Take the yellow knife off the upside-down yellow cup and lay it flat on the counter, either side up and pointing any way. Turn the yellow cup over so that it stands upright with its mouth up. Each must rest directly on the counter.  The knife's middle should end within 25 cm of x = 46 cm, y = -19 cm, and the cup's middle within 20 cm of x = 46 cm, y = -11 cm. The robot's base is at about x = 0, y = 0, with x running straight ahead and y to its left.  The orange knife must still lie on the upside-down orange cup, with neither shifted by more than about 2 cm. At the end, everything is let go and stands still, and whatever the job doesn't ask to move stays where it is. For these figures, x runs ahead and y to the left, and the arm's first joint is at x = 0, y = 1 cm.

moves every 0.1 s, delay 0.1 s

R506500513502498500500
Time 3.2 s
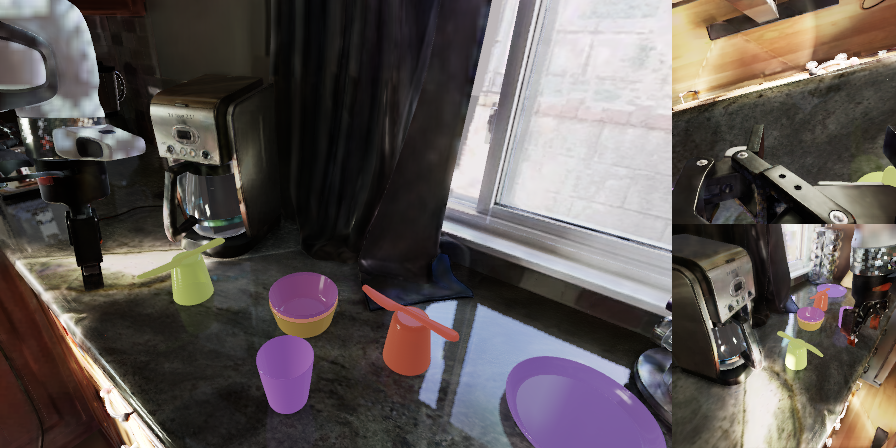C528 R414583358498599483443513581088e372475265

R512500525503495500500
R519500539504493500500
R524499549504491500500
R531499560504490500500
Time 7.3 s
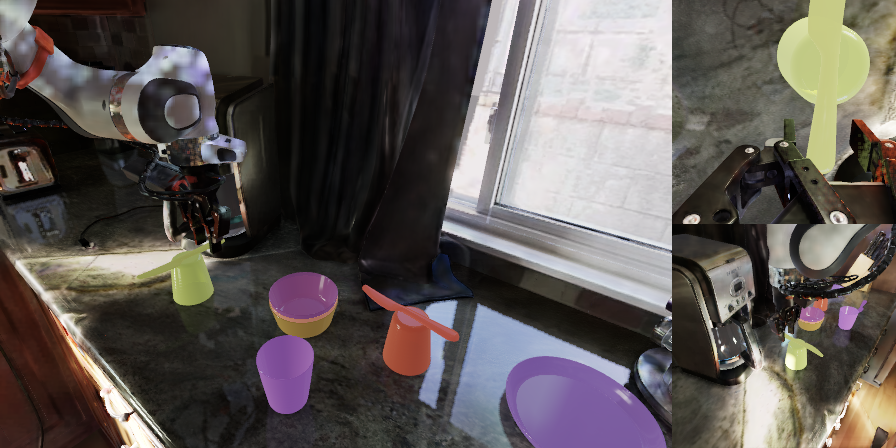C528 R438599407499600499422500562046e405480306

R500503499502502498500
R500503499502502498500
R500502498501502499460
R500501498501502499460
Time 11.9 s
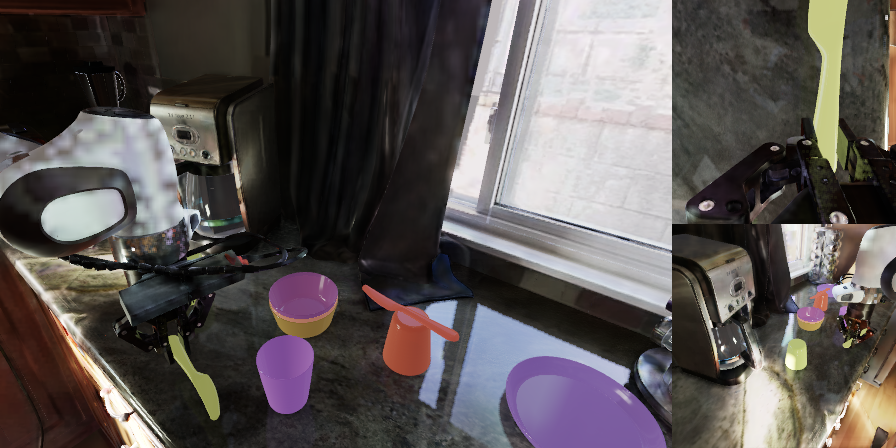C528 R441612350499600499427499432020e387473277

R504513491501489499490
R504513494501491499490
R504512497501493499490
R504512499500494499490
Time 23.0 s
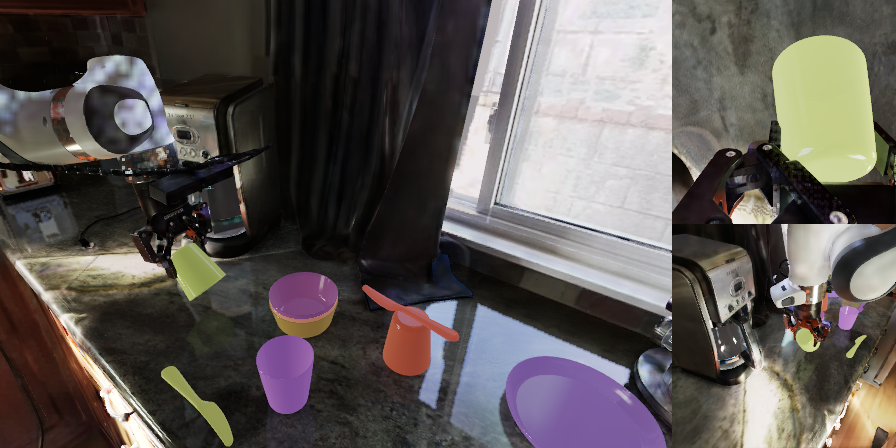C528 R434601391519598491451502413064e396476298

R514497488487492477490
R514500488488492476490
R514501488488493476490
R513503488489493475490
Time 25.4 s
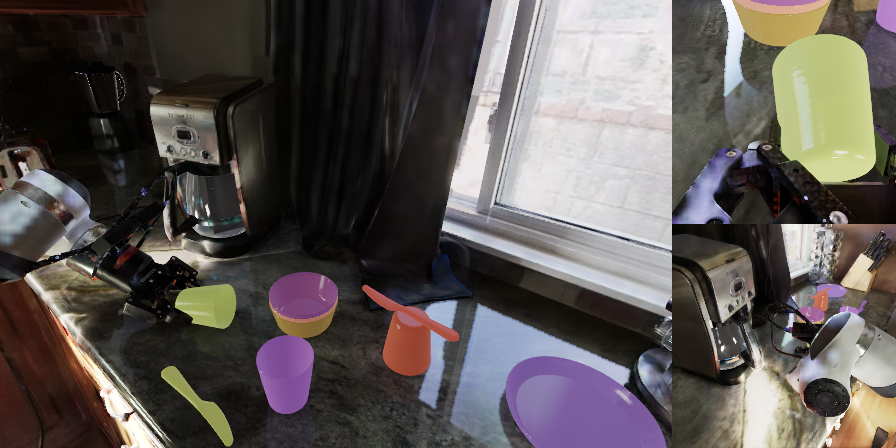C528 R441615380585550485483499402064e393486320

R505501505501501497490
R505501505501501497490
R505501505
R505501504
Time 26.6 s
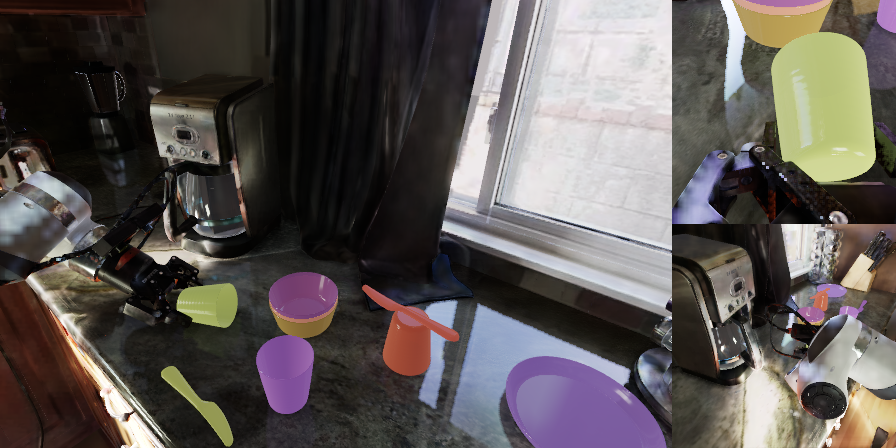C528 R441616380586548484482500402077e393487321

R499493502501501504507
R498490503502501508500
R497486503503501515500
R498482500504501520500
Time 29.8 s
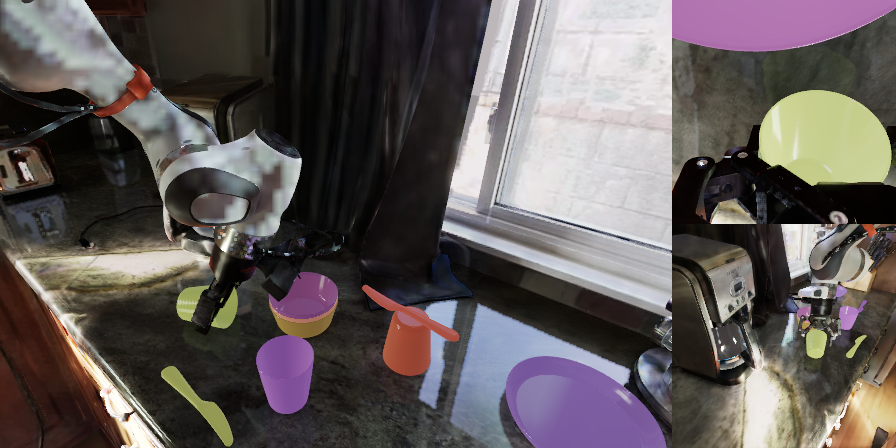C528 R446618378460592505479497402088e410481305

R497490509505498502500
R497490508505498502460
R497490508505498502460
R497491506503499502460
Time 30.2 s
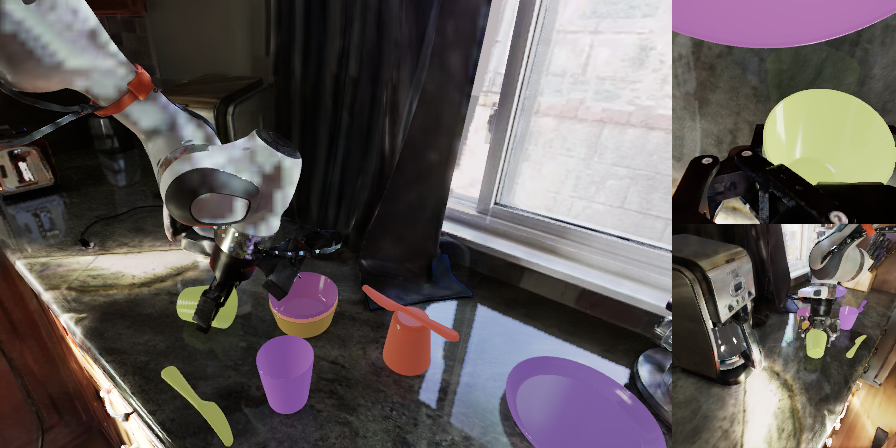C528 R445617379460591506480498402080e410482306

R497493503502499502460
R497495501501499501460
R498496499501500500460
R499497499
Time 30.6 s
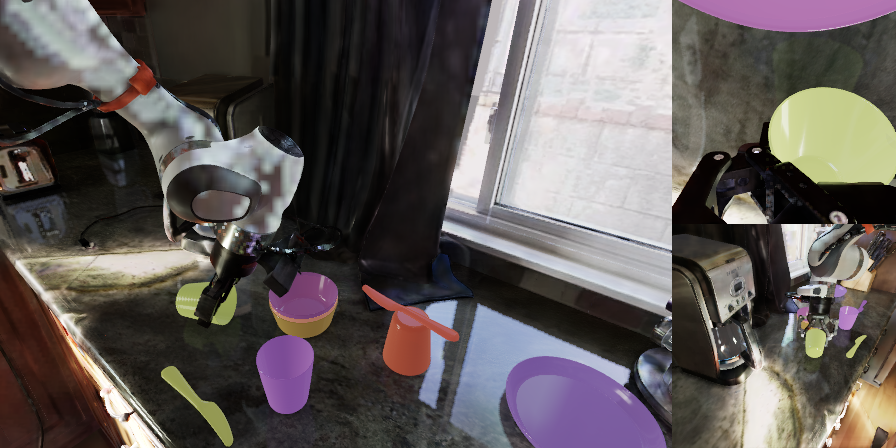C528 R445616380458591508481500402075e410482306

R499497498
R499498498
R499500497
R499501497
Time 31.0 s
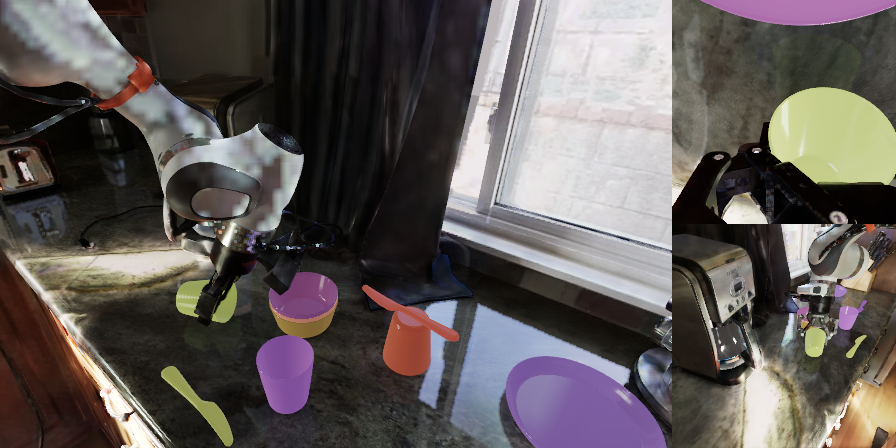C528 R445615381458591508481501402075e410481305

R499501497
R500501498
hold
hold
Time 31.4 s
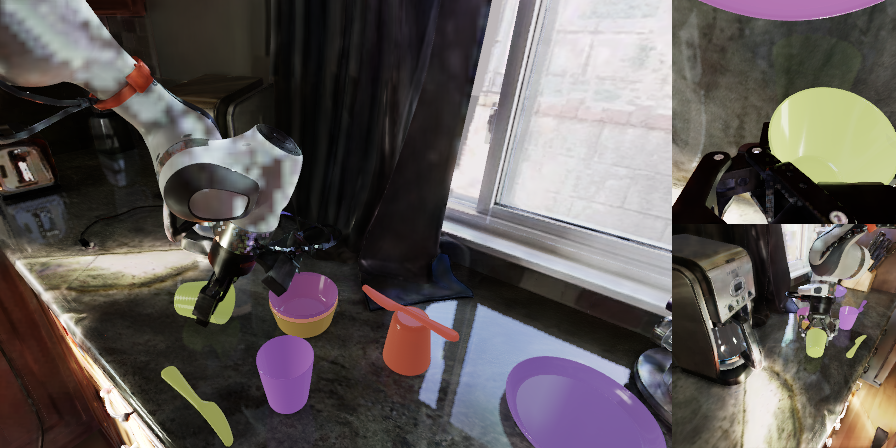C528 R444615380458590508481500402075e409481305

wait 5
R501495501499500498490
R501490500499500495490
R502484499498501490490
R502480496497501485490
R502479493496501479490
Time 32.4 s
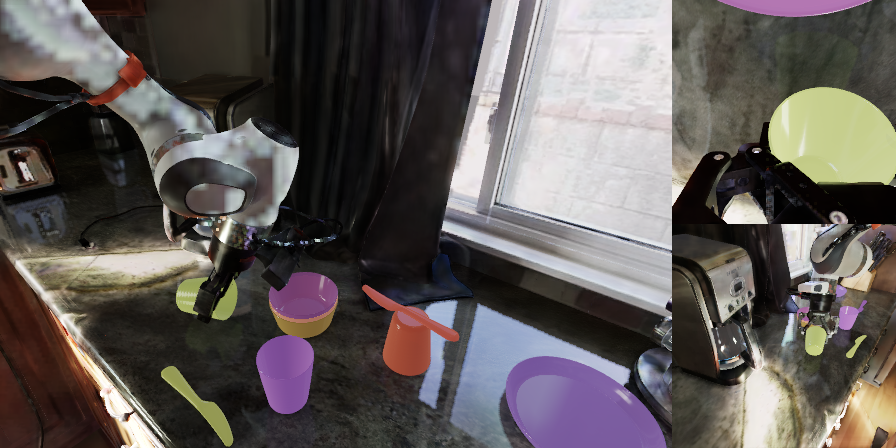C528 R446613381463592509480502402075e408480302

R501479491495501475490
R502481489495501473490
R502482488496502473490
R505485487496502473490
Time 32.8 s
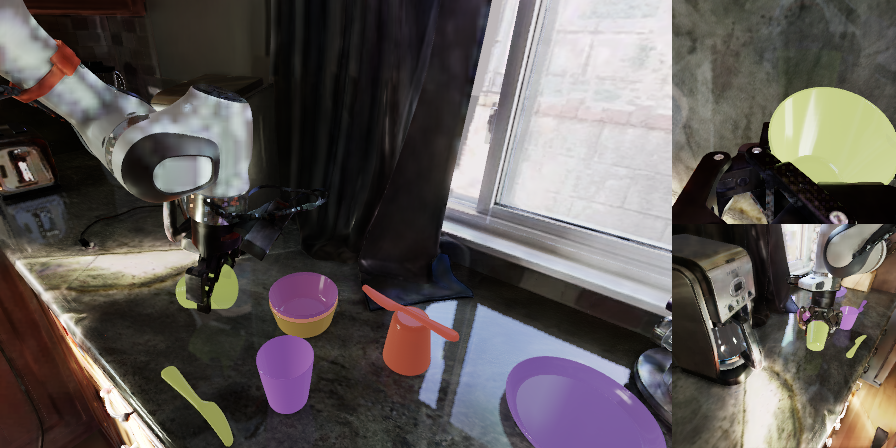C528 R448607379486599505479502402075e401476295

R507486486496502473490
R508488485496502473490
R509490486497501473490
R511491486497501473490
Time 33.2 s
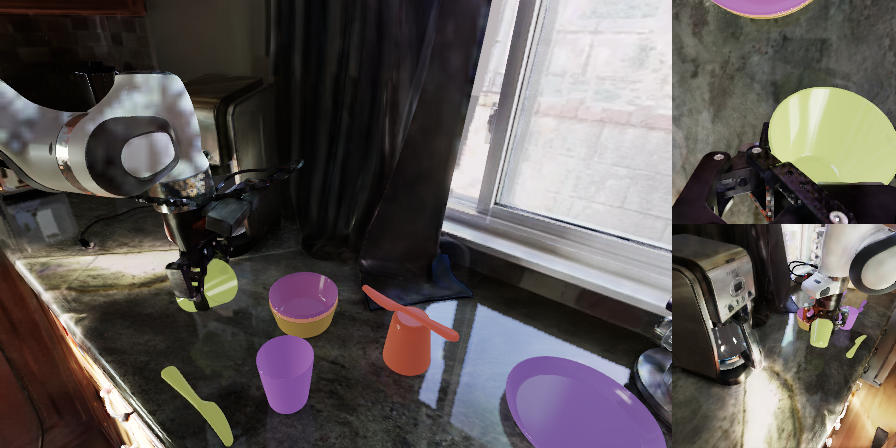C528 R450604376513599500479503402075e396474288

R513492485497501473490
R514493486497502473490
R514493487496502473490
R514494487496502473490
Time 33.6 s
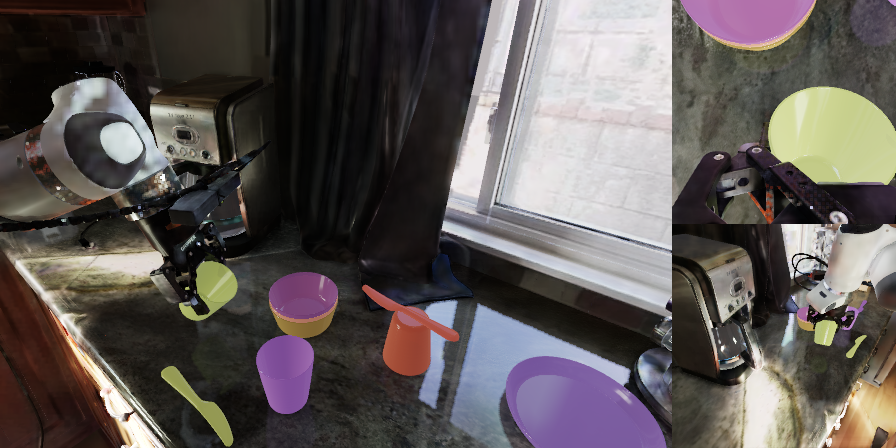C528 R452602371539592497480505402075e392473285

R515493488495501472490
R516493489495501472490
R515494491495501471490
R514497495496501473490
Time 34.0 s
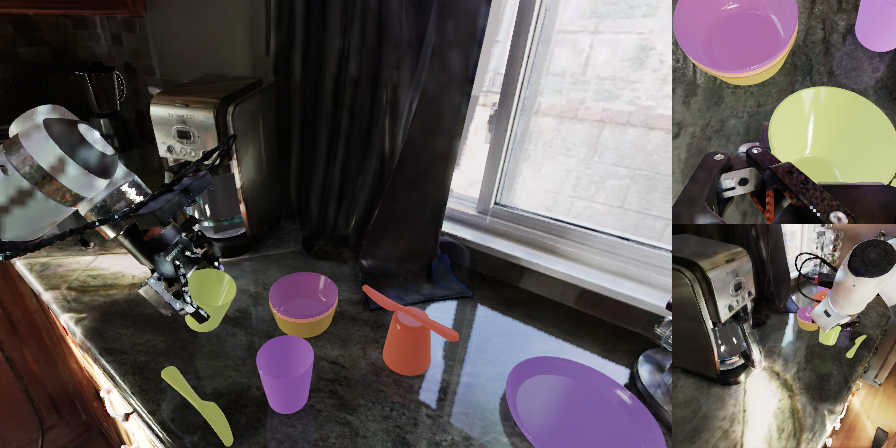C528 R455601366562578492480505402075e390473286

R513501499496501474490
R511505503497500478490
R509509506497500482490
R507511509499499487490
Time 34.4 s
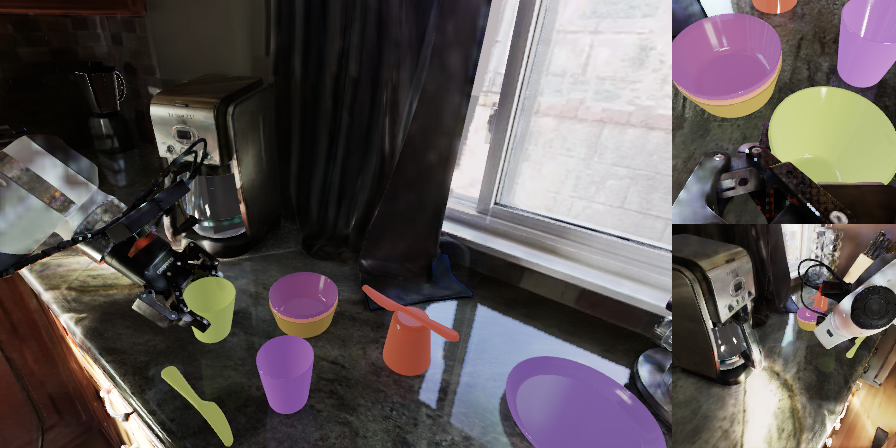C528 R457601362578561487480505402075e391474291

R506510512500499491490
R506508514500499494490
R506506515501499495490
R505506515501499496490
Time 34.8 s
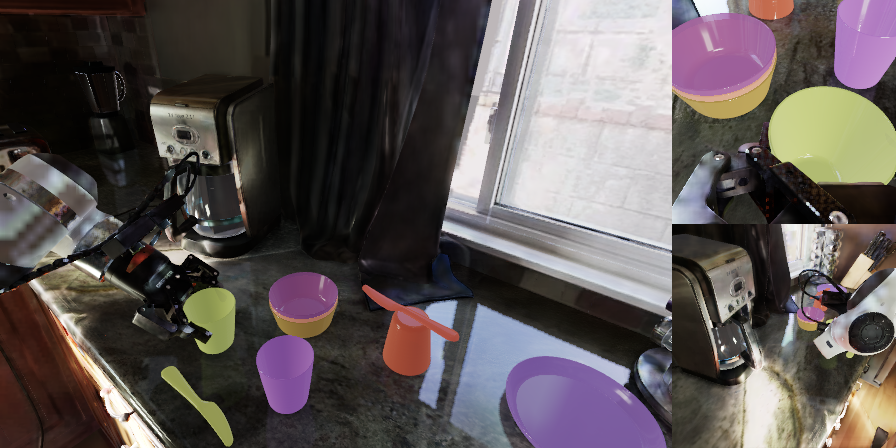C528 R457605361582556486480504402075e394476296

R505504514501499496490
R505504514501499496490
R505504514501499496490
R504502514501499496490
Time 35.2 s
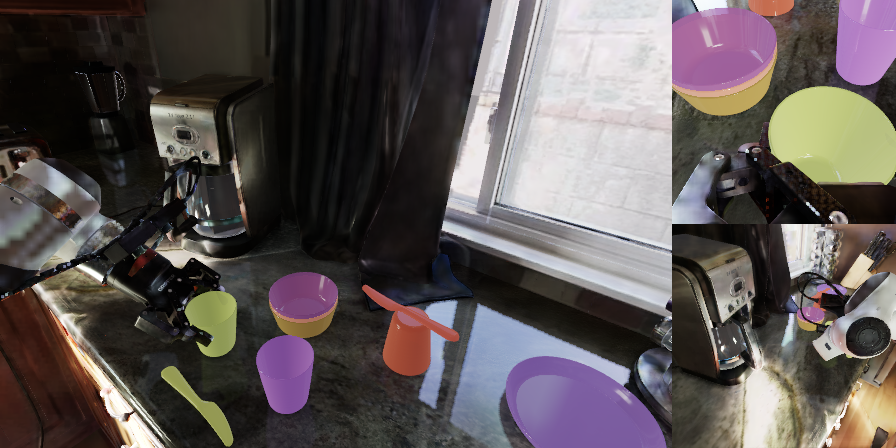C528 R458607362582556486480504402075e395476298

R504501513501499496490
R504500513501499496490
R504500513501498497490
R504500513501498497490
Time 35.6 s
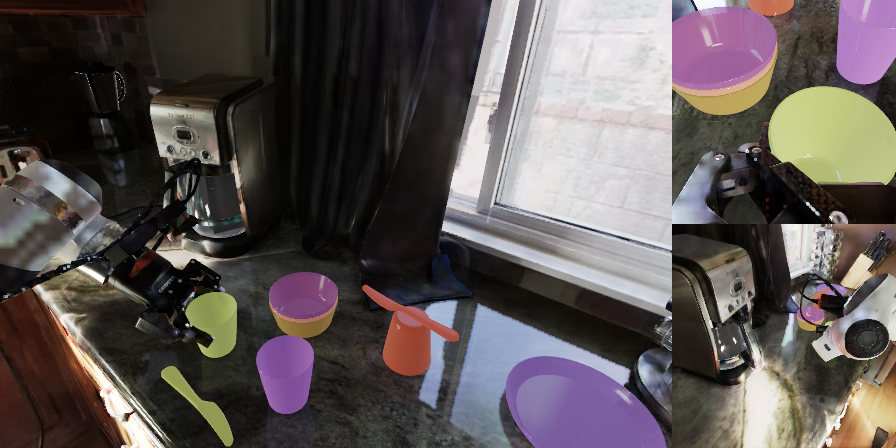C528 R458607362582555486480504402075e395476299

R504500513501498497490
R504500511501499497490
R503500507
R502501504
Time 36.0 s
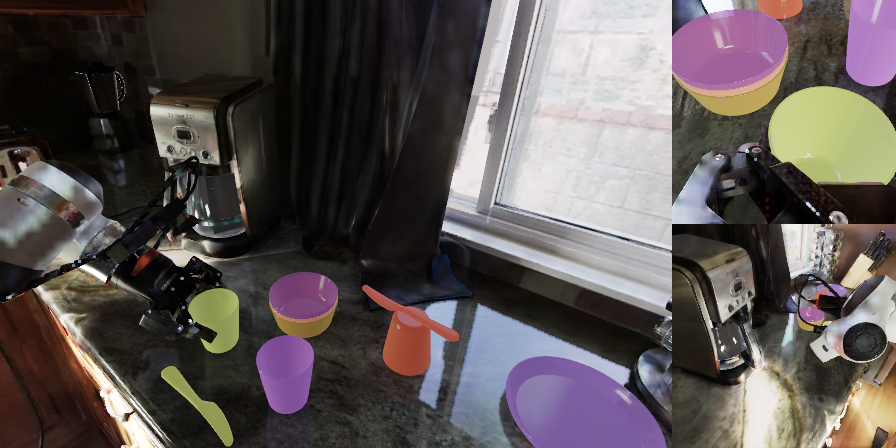C528 R458607364584553487482505402075e396477300

R502500501
hold
R501501498
R500501498
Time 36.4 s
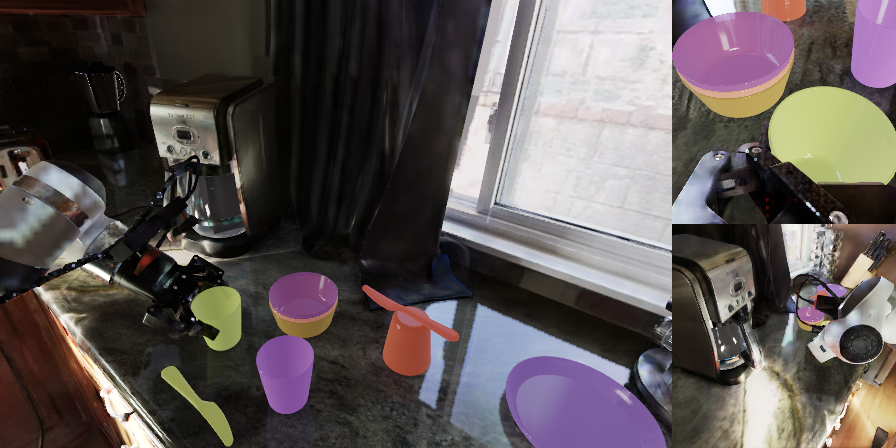C528 R459607365584552487482506402075e397477302

hold
hold
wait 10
R499501499500500501514
R499501499500500501514
